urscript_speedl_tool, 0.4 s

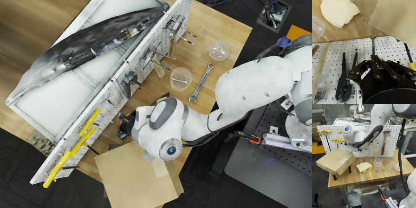R -117 1199 135, -46 82 33, -67 -7 -74, 12. Camera 1410, 0 99 16, 100 0 0

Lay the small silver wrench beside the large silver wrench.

speedl(in_tool([0.037, -0.119, -0.020, -0.02, 0.30, 0.39]), a=5)
rq_move(255)
